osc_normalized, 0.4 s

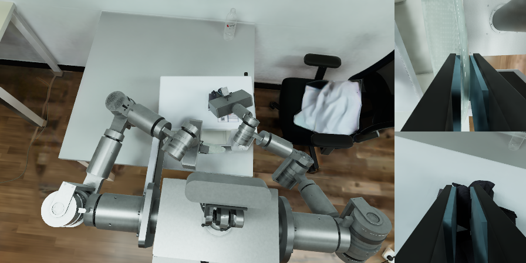R 531 -4 81, 68 37 -63, 47 -88 -1, 9. L 249 81 135, 9 -2 -100, -99 6 -9, 6. Camera -37 54 1063, 37 2 -93, 10 -100 2

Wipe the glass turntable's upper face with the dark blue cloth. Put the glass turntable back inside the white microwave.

[-0.021, 0.004, -0.034, 0.004, -0.025, 0.019, -0.50, 0.260, -0.069, -0.647, 0.030, -0.266, 0.176, 1.00]
